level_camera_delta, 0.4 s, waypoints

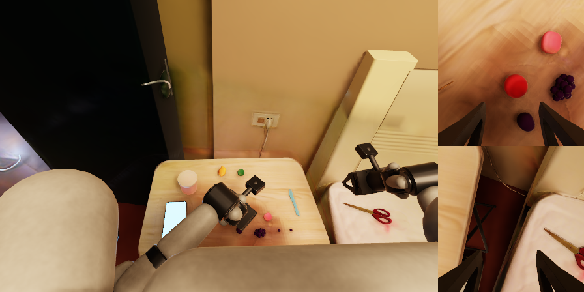R 436 587 400, -11 85 52, 98 0 21, 52. L 76 642 320, 33 90 29, 67 -1 -75, 51. Base. Camera 702, 0 72 69, 100 0 0

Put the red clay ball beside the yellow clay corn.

R500500500500500500501 L520543505500500500501 B500500500
